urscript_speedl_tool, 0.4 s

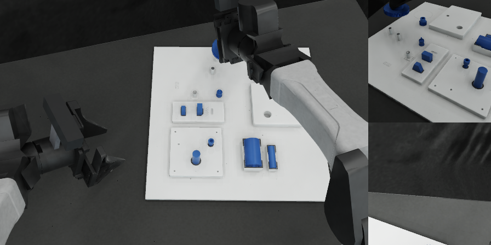R 89 668 512, -28 54 80, 94 0 33, 30. L -148 673 273, 78 41 48, 53 -1 -85, 73. Camera 763, -1 90 44, 100 1 0

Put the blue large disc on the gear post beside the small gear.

speedl(in_tool([-0.032, -0.031, 0.024, 0.01, -0.01, 0.00]), a=5) # right
rq_move(255) # right
speedl(in_tool([0.000, 0.000, 0.000, 0.00, 0.00, 0.00]), a=5) # left
rq_move(3) # left
